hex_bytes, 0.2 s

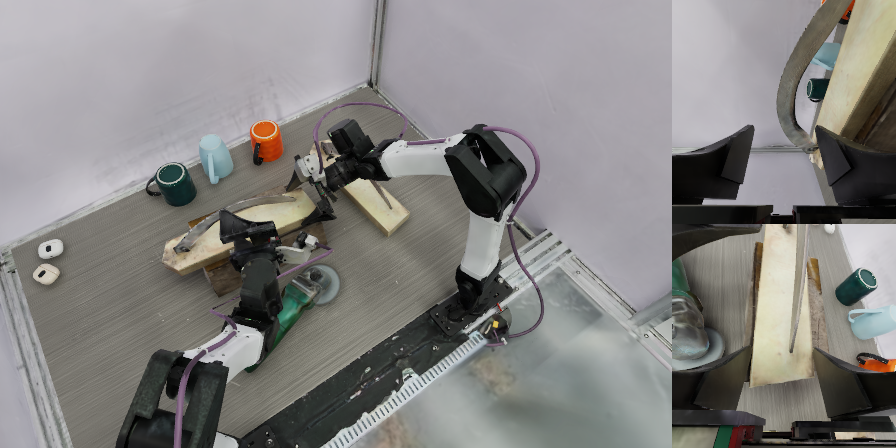R -87 832 597, -87 38 -32, -44 -26 86, 88. L -202 753 480, -24 4 97, 11 99 -2, 83. Camera 969, 0 84 55, 100 0 0

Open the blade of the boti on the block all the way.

7BC7E081B8A980B9BF001800800800800800800120
